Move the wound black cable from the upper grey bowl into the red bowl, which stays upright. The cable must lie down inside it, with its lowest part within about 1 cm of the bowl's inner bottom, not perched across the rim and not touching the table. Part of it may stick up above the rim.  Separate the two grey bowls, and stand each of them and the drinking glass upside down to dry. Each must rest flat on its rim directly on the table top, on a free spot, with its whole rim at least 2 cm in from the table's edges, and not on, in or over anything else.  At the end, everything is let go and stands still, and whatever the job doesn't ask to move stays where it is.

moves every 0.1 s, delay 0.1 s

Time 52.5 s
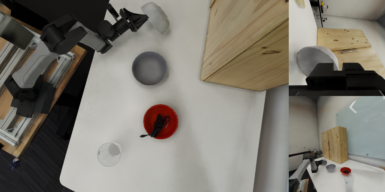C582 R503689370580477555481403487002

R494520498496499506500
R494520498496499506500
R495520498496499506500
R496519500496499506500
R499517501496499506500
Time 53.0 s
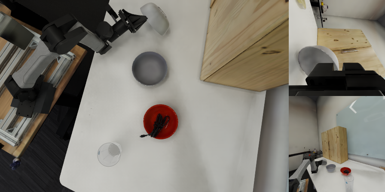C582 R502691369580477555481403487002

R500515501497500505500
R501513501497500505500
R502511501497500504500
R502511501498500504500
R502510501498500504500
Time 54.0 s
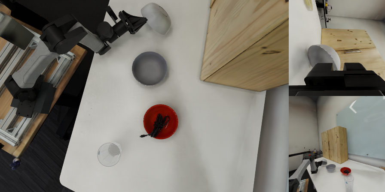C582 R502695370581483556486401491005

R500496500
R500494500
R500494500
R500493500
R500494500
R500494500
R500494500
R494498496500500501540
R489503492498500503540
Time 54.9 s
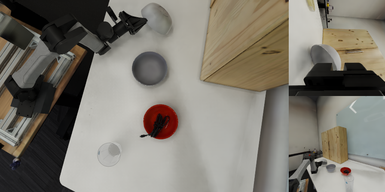C582 R502696370581486556488401492011

R486503491498500507540
R489489493500500506536
R495476495506500507522
R499470496510500507507
R502476495514501511500
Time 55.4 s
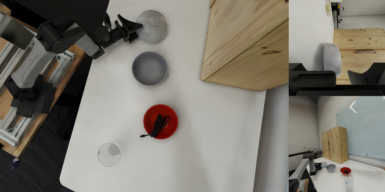C582 R495708365582506557508400500076

R502487493515502515500
R505497491516503518500
R506501491517503520500
R508503490518504521500
R509502489519505521500
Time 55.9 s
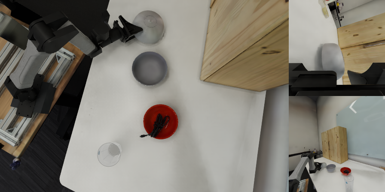C582 R492713363580520556533407486074

R509500491520506521500
R508498493520507521500
R506499494519507520500
R505500494518507519500
R503499494516506518500
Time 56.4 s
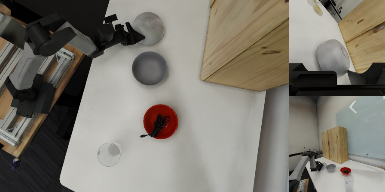C582 R493718359579531553554424464074

R502499494514506517500
R497498493510503512500
R494496492506501507500
R489494490504500503500
R486493488
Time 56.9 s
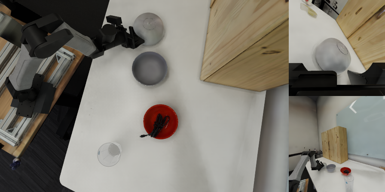C582 R491719356577537552563439451074

R487488487
R489485488
R496485492502499497500
R503484497502499496500
R507484500502499496500
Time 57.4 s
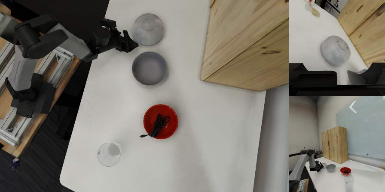C582 R484720352575541552565442451074

R508484500502499496500
R508484500502499496500
R508484500503499496500
R508484500502499496500
R507485501502500495500
R506488502502500496500
R503493502501500497500
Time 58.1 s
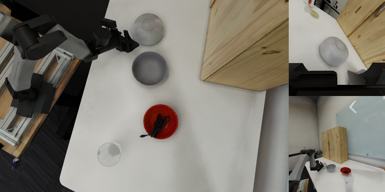C582 R485717352576539552564442450074

R503495502
R503495502
R503495502
R502496502
R502497501
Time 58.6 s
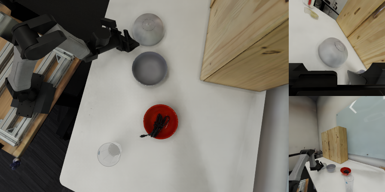C582 R485716352576538553564441450074

R501498501
hold
hold
hold
R499483499500500500460
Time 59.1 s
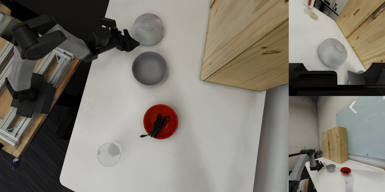C582 R486716352576537553563441450074

R498465497499501500460
R494465492494502507468
R490477487489503514490
R486500480483504522509
R483520475478505528500
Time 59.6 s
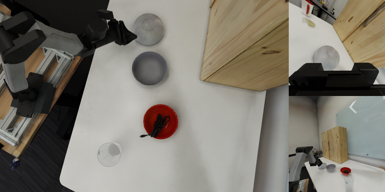C582 R486699352577536553563440450030

R482525470476506530500
R481521466475507531500
R483512462475508530500
R485505460476508528500
R485502456475509528500
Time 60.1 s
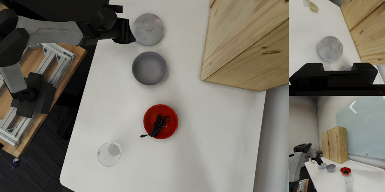C582 R484699347564566539576450458028

R483504453474509530500
R481509451473509532500
R479521448472509534500
R475539445471508537500
R472548445471508538500
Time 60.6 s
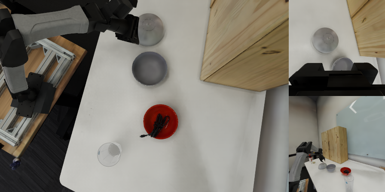C582 R488690338551584519582459460028

R473550453476506532500
R476546463481505525500
R478533474486503518500
R485522483490502512500
R490514488493501508500
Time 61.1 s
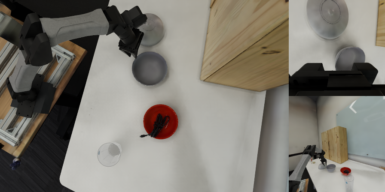C582 R484701327527596499589475461028

R493512490494501506500
R493513490495501505500
R494513491495501505500
R494511493497501504500
R496507495498501503500
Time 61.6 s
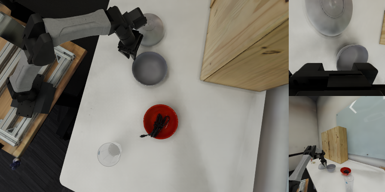C582 R482703325523597495590477462028

R499502498
R502498500
R502498501
R502498502
R502499502
R502499502
R502499502
R501499501
hold
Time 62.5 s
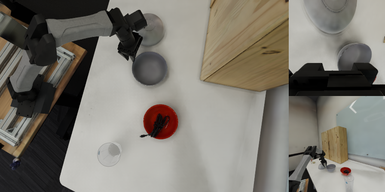C582 R482705324520598493590478462028

hold
R503506500
R505512499
R505513499
R506517499
R505517500
R505517500
R505516500
R504513500
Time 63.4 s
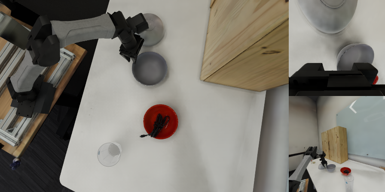C582 R483708323520598493589478461028

R503513500
R503513500
R503515500
R501514500
R500512499
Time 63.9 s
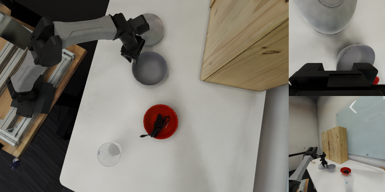C582 R484711323521597493589478460028

R500509500
R500508500
R499508499
R499508499
R499508499
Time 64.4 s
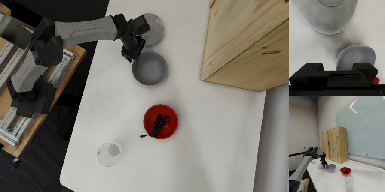C582 R485711323522597493589477460028

R497508499
R496507498
R496505499
R498501500
hold
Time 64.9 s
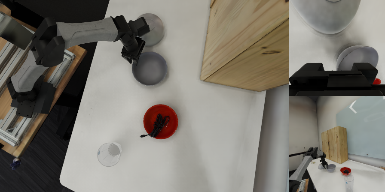C582 R484713323521597493590478461028

hold
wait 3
R499499501500500500472
R499499501500500500472
R499499501500500500486
hold
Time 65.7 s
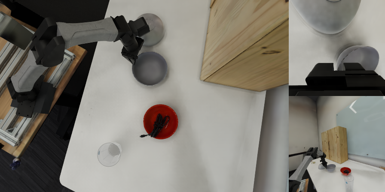C582 R484714323521598493590478461002

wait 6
R503483500502503497499
R506467501505506494499
R513457503512515489499
R519447504518523484499
R525443504524530480499
R531445506528533477499
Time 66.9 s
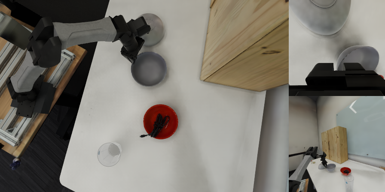C582 R484709323524597497583478450002

R534451508531534477499
R533458511533534478499
R533460513535533479499
R534459514536532479499
R537455514537530478499
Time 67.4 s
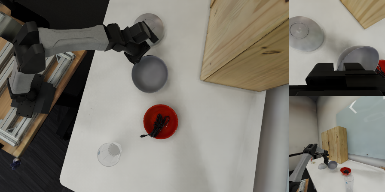C582 R491701322543590510551485415002

R539451514538530477499
R541449514540528477499
R542448514541527477499
R542447514542525477499
R542445513543523477499
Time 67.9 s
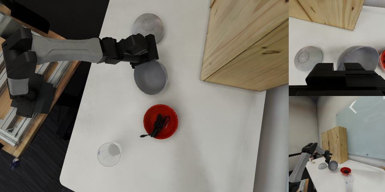C582 R498698323562575522516515402002

R542441513545521477499
R542436513546519476499
R542432512547516476499
R542431512547513475499
R540434512548510476499
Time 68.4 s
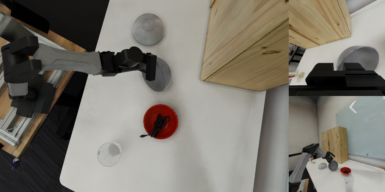C582 R508692325580551531495557418003

R538443511549507478499
R534458510549503482499
R530468508548499486499
R531470507547495486499
R535460508546493484499
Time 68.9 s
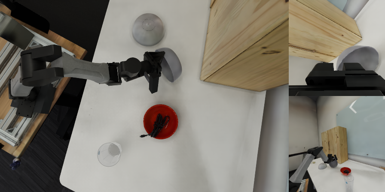C582 R520685327590518539499591459003

R532464506541492484498
R523481506535490487498
R512491505526491489498
R505498502519493491498
R500497501512495494498
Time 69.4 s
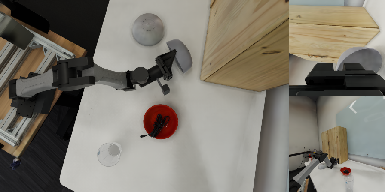C582 R531685328588489546512599500003

R499495500507496496498
R500493499504497497498
R501492499503498498498
R502492499502498497498
R502492499502498497498
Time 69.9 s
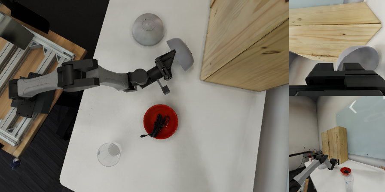C582 R531686329587485547514599507003

R502492499502499497498
R501492498
R501492499
R501492499
R500493499
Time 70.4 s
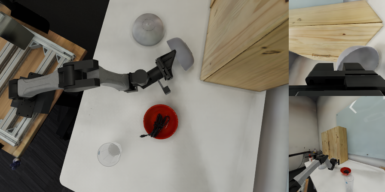C582 R531685329586483548514599509003

R500496500
hold
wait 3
R499506499500500500509
R498513498
R494518496
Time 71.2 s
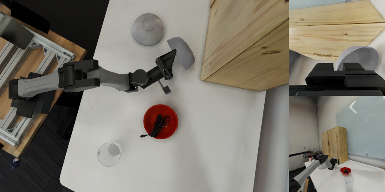C582 R531684328586481548517598509003

R490521494
R491515495
R488515494
R486517494499500503500
R484519494499499504500
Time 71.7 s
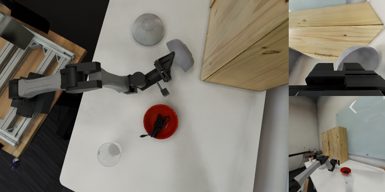C582 R530686327586478547520598509003

R487517495499499504500
R489518496499499505500
R489519497499499506500
R489521496499499507500
R488521496499499507500
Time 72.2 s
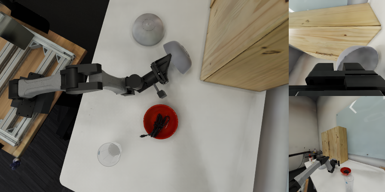C582 R526687325585476547522597510003

R490521497499499507500
R492520498499499508500
R495519500499499508500
R495519500499499508500
R496519500499499508500
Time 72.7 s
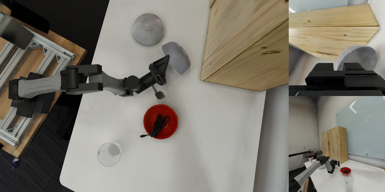C582 R524688324585475547523597510003

R496519500499499508500
R497518501498499508500
R498517502498499508500
R500516503498499508500
R501514503498499507500
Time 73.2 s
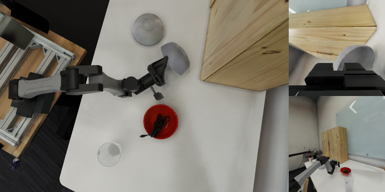C582 R523689323585475547522597510004

R502512503498499507500
R502510503499500506500
R503510503499500506500
R503510503499500505500
R502509501499500504509
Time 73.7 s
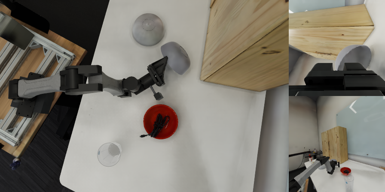C582 R523690323585479547519598510005

R502507500499500503500
R501505500
R500501500499501499509
R500498500
R500497500
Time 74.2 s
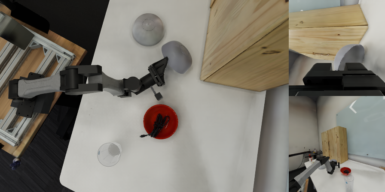C582 R524693323586483548514599509007

R500495499
R500495499500501497500
R500495499500501497500
R498501498499501500540
R495507496497500503540
R492507495494500504540
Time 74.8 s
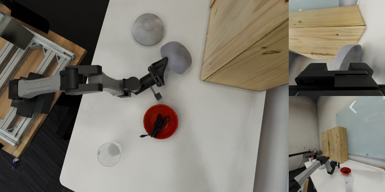C582 R523696323587487548511599507030

R491498494492500503534
R492487495488500499520
R496475495485500494506
R499473496480499490500
R500478497477499489500
